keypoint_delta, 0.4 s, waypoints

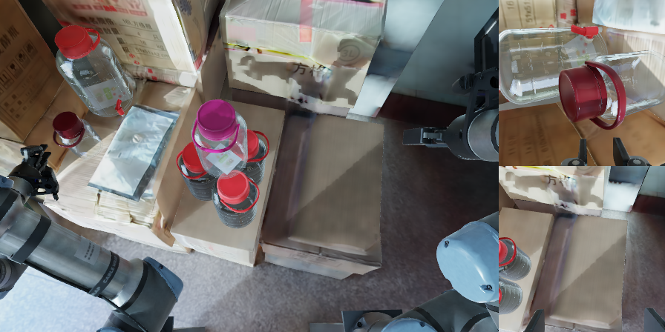R 348 568 327, -2 89 46, 100 5 -5, 86. L -674 908 497, -6 43 90, -9 90 -43, 28. Camera 1832, -2 90 43, 100 2 0

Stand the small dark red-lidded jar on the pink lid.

R522491495501505494510492507 L500500500499504498500496502
